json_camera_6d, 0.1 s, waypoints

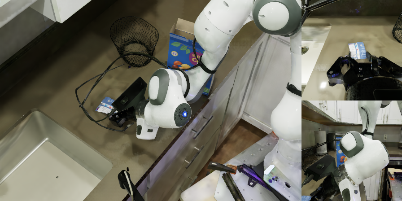R -125 33 1443, -64 -3 77, 60 -64 48, 63. Camera 1202, 0 -58 -81
{"arm": {"position": [-0.125, 0.033, 1.443], "rotation": [-0.478, -0.765, -0.432, 0.600, -0.644, 0.475], "gripper": 0.063}}

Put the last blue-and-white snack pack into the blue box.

{"arm": {"position": [-0.123, 0.026, 1.436], "rotation": [-0.494, -0.760, -0.422, 0.599, -0.650, 0.468], "gripper": 0.027}}
